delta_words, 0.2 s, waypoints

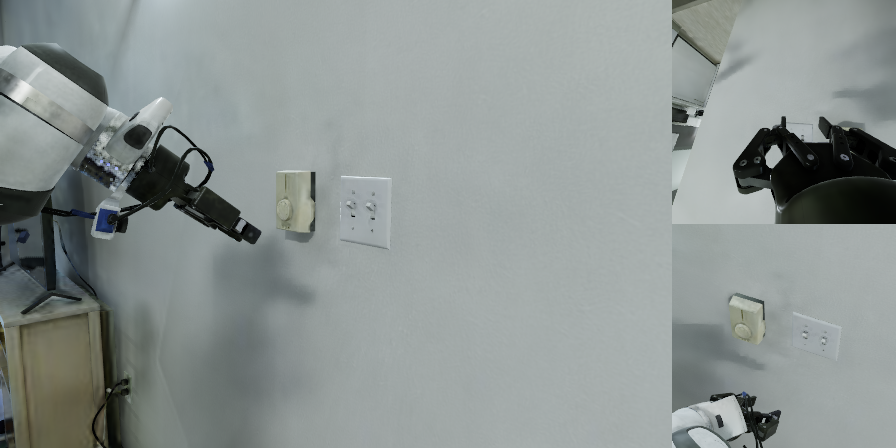R -126 102 639, 74 58 34, -47 10 87, 61. Camera 563, 0 13 99, 100 -1 0

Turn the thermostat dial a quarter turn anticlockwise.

R right 1 up 1 away 47 tipaway 4 ccw 2 tipright 7 open 1
